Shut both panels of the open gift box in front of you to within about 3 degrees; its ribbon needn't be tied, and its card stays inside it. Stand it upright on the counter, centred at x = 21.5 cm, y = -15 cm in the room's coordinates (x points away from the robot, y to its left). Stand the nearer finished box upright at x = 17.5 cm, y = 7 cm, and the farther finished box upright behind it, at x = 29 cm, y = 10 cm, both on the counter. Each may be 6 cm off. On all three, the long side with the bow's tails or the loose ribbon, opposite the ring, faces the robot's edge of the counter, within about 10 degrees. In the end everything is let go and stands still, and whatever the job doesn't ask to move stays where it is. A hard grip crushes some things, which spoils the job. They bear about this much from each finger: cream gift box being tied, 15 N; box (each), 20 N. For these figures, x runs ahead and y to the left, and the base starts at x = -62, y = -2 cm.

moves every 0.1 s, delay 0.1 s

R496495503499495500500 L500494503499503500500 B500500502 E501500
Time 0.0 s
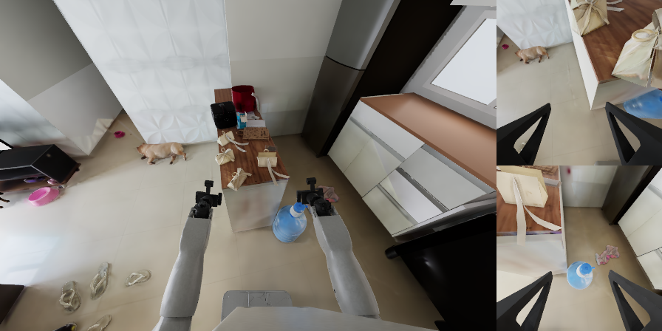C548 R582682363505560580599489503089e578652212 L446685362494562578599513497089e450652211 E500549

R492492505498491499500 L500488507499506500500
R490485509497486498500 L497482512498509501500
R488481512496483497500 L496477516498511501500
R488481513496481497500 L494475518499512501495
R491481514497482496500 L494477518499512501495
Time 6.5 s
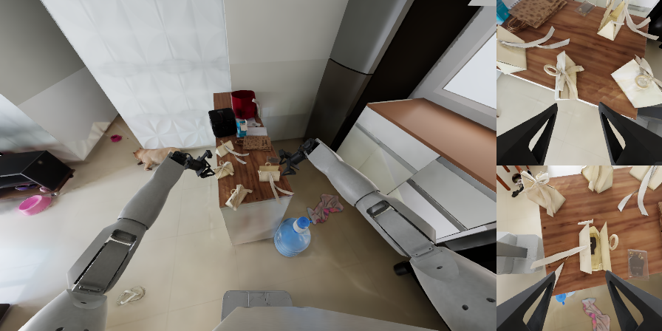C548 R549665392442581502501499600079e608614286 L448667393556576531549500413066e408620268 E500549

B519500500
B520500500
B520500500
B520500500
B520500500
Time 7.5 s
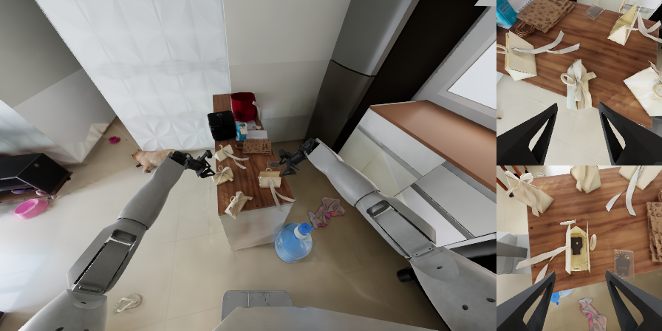C549 R546667387442581503503499600079e604616281 L446669389557576531548500412066e404622265 E500549

hold
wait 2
R495514498500499500500 L505513503499498500500
R490527496500498500500 L508526505499497500500
R486534494499497500500 L512531505499497500500
R484532492498497500495 L514528504
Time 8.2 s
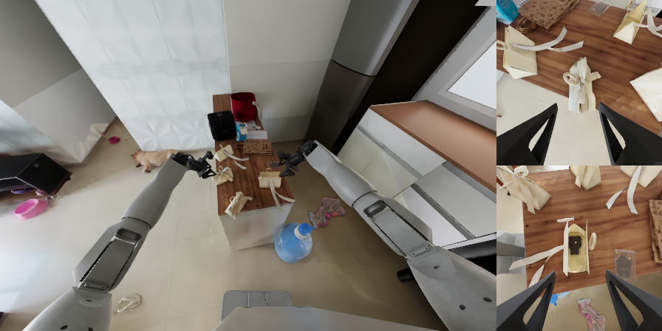C549 R544674387442582502501499600079e601617281 L448675391555577532551500414066e407624266 E500549

R488525495499499500495 L510524504
R491518497500500500494 L506519503
R494514498500500500494 L504513503
R496512498500500500494 L504509504
R496508498500500500494 L502505504
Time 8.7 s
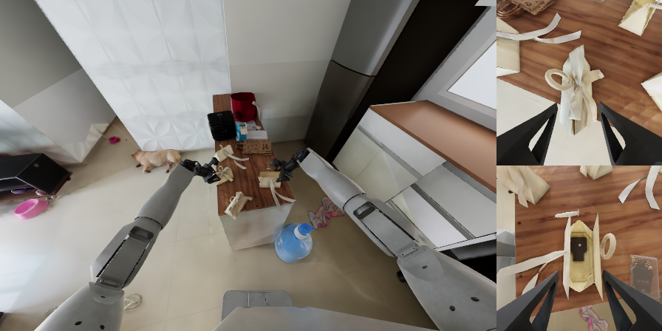C549 R541683386442582501500499600067e596619281 L451686392555577531551499414066e413626267 E500549

R496507498500500500494 L502504503501500500495
R496508498500500500494 L502505502501500500495
R496509498 L502507501500500500494
R495509497 L502508501500500500495
R495509497 L503507502
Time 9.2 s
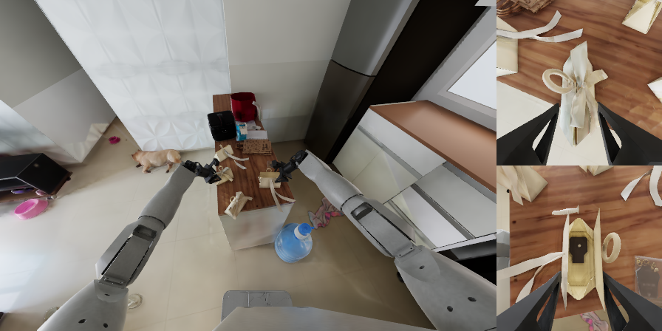C549 R540686385443582501501499600059e595620281 L452688392555577532551499414059e415626268 E500549

R496507498 L502504502
R498504498500499501495 L501501501500500500495
R499502499500499501495 L500499501500500500495
R499502499500500500494 L500498501500500500494
R499501499500500500494 L499499501500500500494
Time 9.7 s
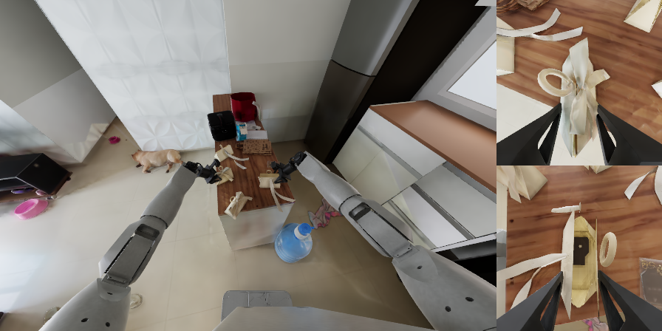C549 R539688385442582501500499600054e594620281 L452690393555577532551499414052e416627269 E500549

R498500499500500500494 L500500500500500500494
R499500499500500500494 L500500500500500500494
R499500499500500500494 L500500500500500500494
R499500500500500500494 L500500500500500500494
R500500500500500500494 L500500500500500500494
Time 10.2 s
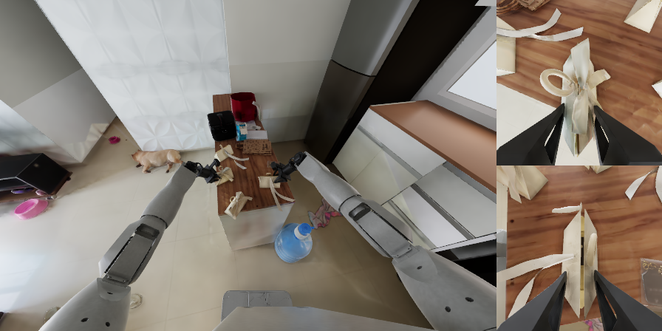C549 R539688385442582501500499600041e594620281 L452690393555577532551499414041e416626269 E500549

R500500500500500500494 L500500500500500500494
R500500500500500500494 L500500500500500500495
R500500500500500500495 L500500500500500500495
R500500500500500500507 L500500500500500500507
hold
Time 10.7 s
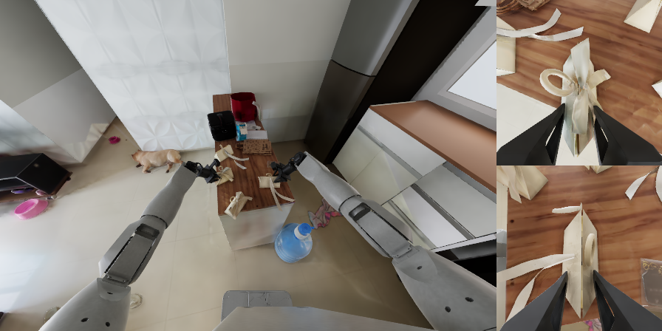C549 R539688385442582501500499600040e594620281 L452690393555577532551499414041e416626269 E500549

hold
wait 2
R502499498500499500500 L506499500500504500500
R505498496500498500500 L511498501500507500500
R509498494500496500500 L518497502500511500500
R513498493500495500500 L524497503500514500500
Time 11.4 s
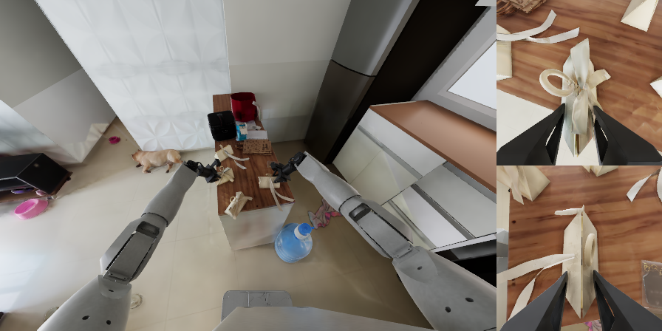C549 R538688383442581499497499600040e595620280 L455690393558577527543500410041e418625273 E500549

R515498494500496500500 L526495505500516500500
R513497494500496500500 L525495505500515499500
R509498495 L517495505500509499500
R507499496500497499500 L513496505500507500500
R507500496 L512497503500507500500
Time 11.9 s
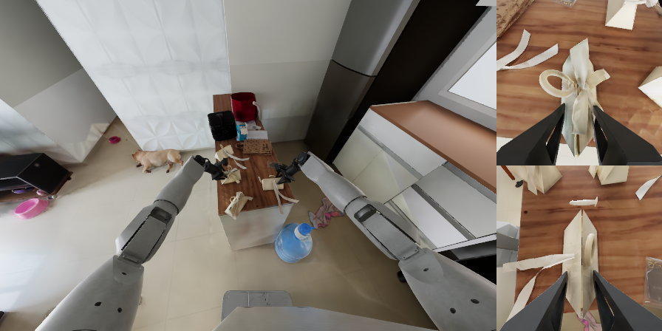C549 R543687381442582495491499600040e598620279 L466689394563576514522499402041e425620281 E500549

R506499496500497500500 L511500502500507500500
R507498497 L510498503501506500500
R506499498 L508496503501504500500
R505499498500499500500 L508497502500504499500
R505499498 L507498501500504500500
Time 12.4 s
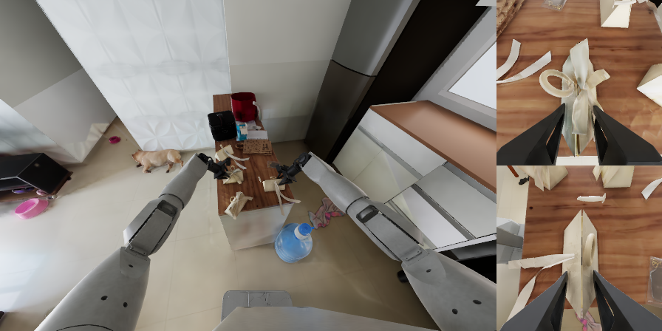C549 R545687379443582494488499599040e599620279 L469689394564577508513500401041e429618285 E500549

R505499498500498500500 L508498502500504500500
R506499498 L510497502500505500500
R505499499 L507497503
R504499500 L504497502
R502499500 L501498501
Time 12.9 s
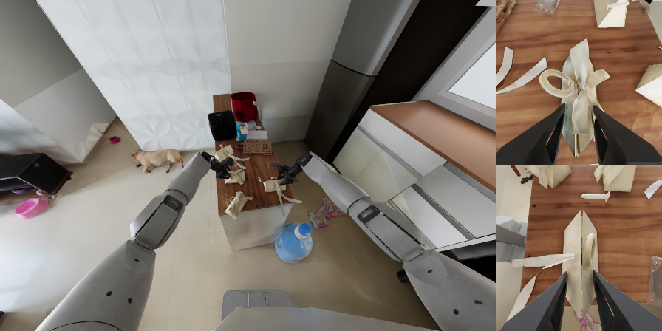C549 R546687378443582493486499599040e600620279 L472689394564577504507499400041e433616288 E500549

R502499500
R502499500
hold
hold
hold
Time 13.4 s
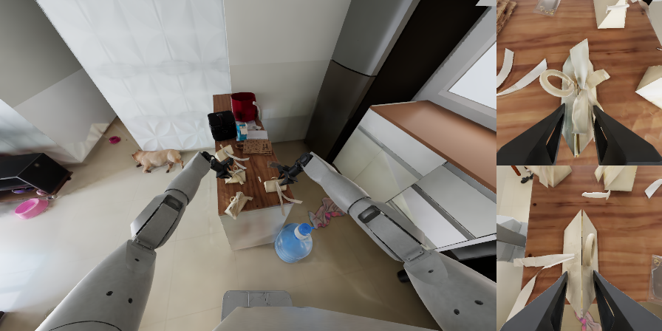C549 R546687378443582493486499599040e600620278 L473689394564577504507499400041e433616288 E500549

hold
R499500500500500500524 L500500500500500499522
R499499500500500500524 L500500500500500499522
R500499500500500500515 L499500500500500500514
hold
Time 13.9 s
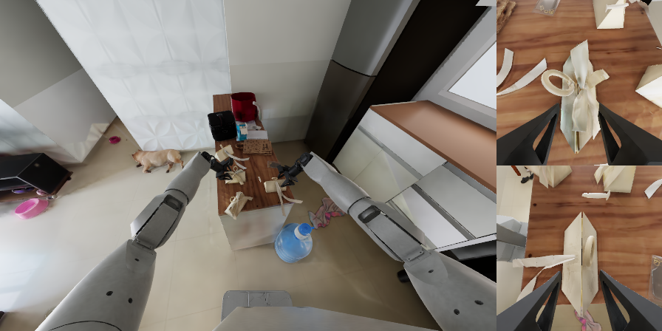C549 R546687378443582493486499599061e600620278 L472689394564577504507499400061e433616288 E500549

hold
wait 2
R514485502 L486485498
R528469504 L471470497
R537458508500501500515 L467455495501497500500
R539454510501501500515 L468450493501494501500
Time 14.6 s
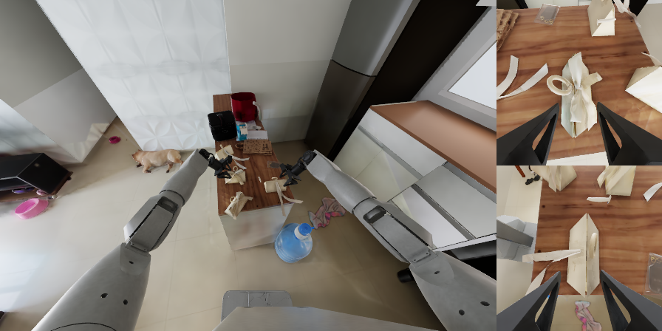C549 R554679377443582491485501599068e605618278 L467678394564576504507499400061e426617285 E500549

R525459509502500500522 L487467482501493500500
R510477505501500500515 L497492480500494500500
R504483502500500500508 L507507472499492499500
R499490500 L506507477499493499500
R501491500e509492501 L505501480500495499500
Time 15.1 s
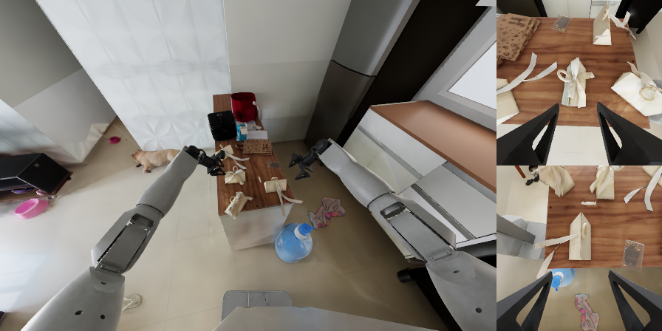C549 R561666380443582492484499599089e612613278 L466669385565575513519500402061e412621272 E500549

R503495501e509492501 L498502479500491500500
R505496503 L499498483501492500500
R502494505 L504503475500492499500
R499497503 L503508479499493499500
R499499501 L504506479499495499500
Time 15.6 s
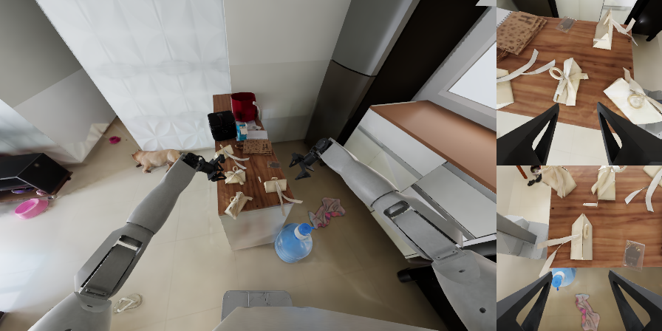C549 R562666379443582491485500599089e614612278 L466667377563574524534502406061e406627260 E500549

R499499501 L504506477500492499500
Re505495501 L504500482501493499500
Re505494502 L504502473500491499500
R502498501 L503507474499490499500
R502497502 L508505465500488498500
